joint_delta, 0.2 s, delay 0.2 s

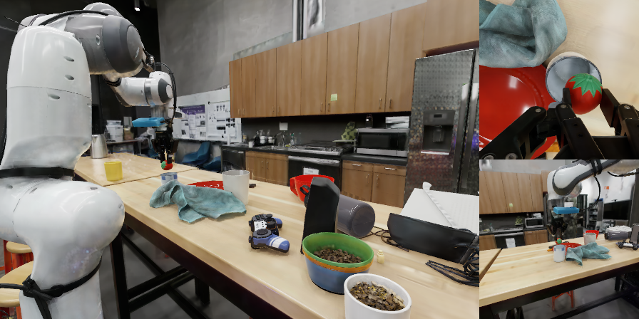R joints 11 7 20 -101 -2 108 31, 521 302 151, -1 1 -100, -1 100 1, 36. Camera -168 -470 295, 84 51 -15, 52 -86 -4

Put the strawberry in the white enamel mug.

R501517498459489557503464
